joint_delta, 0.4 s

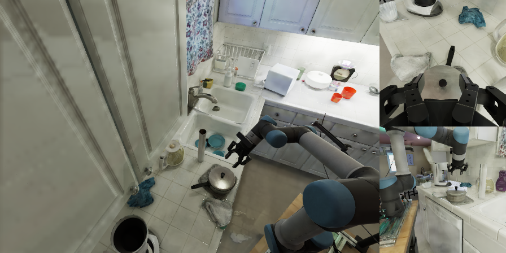R joints -215 -92 114 -89 -50 -123, 468 30 225, 12 69 -71, 99 -17 1, 56. Camera 156 572 1096, 54 -44 -72, -63 -77 0

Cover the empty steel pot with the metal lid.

done
